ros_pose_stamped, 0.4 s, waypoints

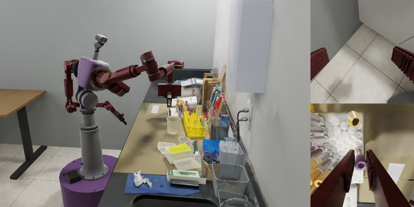R 419 -496 83, 0 0 -100, -80 59 0, 15. L 514 405 -398, 58 1 -81, -2 -100 -2, 92. Base. Head -42 33. Camera -694 -1941 762, 53 77 -34, 82 -57 0
right_pose: {position: {x: 0.4193, y: -0.4960, z: 0.0830}, orientation: {x: 0.450, y: -0.893, z: 0.001, w: 0.000}}
right_gripper: {position: 0.0153}
left_pose: {position: {x: 0.5143, y: 0.4047, z: -0.3978}, orientation: {x: -0.952, y: 0.015, z: -0.305, w: 0.008}}
left_gripper: {position: 0.0920}
base: {forward: 0.0000, left: 0.0000, turn_left: 0.000}
head: {pan: -0.731, tilt: 0.576}

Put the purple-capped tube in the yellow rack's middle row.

right_pose: {position: {x: 0.4192, y: -0.4959, z: 0.1050}, orientation: {x: 0.450, y: -0.893, z: 0.000, w: 0.000}}
right_gripper: {position: 0.0087}
left_pose: {position: {x: 0.5143, y: 0.4047, z: -0.3977}, orientation: {x: -0.952, y: 0.014, z: -0.305, w: 0.008}}
head: {pan: -0.729, tilt: 0.574}
